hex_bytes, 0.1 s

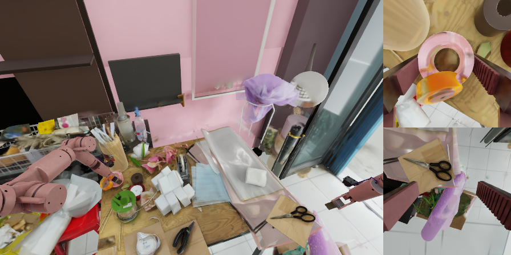R 524 631 344, -11 97 23, 91 0 41, 80. L -389 793 560, 20 95 24, 78 0 -63, 67. Base. Camera 823, 0 63 78, 100 0 0

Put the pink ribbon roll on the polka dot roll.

80080080080080080000083B8157B38257F8789522800800800
